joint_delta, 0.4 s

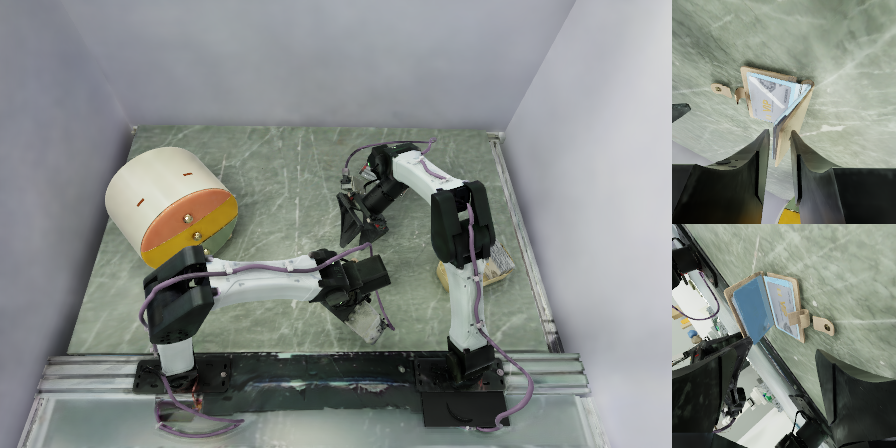R joints 20 128 101 -74 -47 -13, 294 -70 87, -36 65 -67, 31 -59 -74, 79. L joints -72 104 76 -48 -10 61, 168 -24 77, 22 -17 -96, -72 64 -28, 20. Camera -180 10 948, 52 -4 -85, -1 -100 4

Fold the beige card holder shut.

R500500495508504505501 L503512511489512505499
